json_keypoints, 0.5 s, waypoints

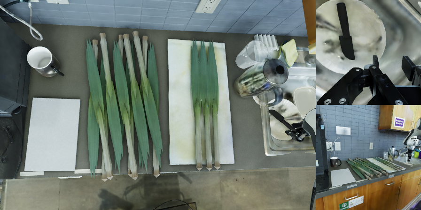R 440 -535 174, 1 2 -100, -52 85 2, 42. Camera 489 141 998, 15 -16 -97, -16 -98 14
{"arm": {"points": [439.2, -537.8, 294.1, 455.9, -561.4, 173.7, 423.8, -508.8, 174.6]}}

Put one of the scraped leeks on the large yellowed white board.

{"arm": {"points": [437.0, -318.0, 333.2, 447.6, -346.8, 213.1, 426.5, -288.7, 213.3]}}
